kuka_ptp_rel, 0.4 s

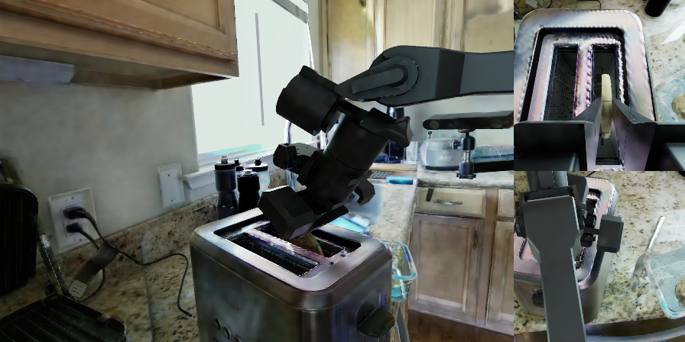R joints 4 124 127 -61 13 18, 533 -6 200, 53 -19 -83, -32 -95 1, 10. Camera 376 365 367, 52 -84 -18, -85 -52 -6

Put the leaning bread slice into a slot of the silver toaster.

PTP_REL {A1 0.04, A2 0.38, A3 0.92, A4 -0.77, A5 0.05, A6 0.27}
GRIP(18.2)
